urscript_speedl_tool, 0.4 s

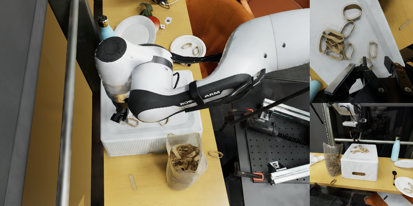R -96 766 338, 0 100 0, -41 0 -91, 46. Camera 985, -1 90 44, 100 1 0

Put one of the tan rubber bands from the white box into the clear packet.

speedl(in_tool([0.003, 0.003, 0.079, 0.00, 0.00, 0.00]), a=5)
rq_move(144)
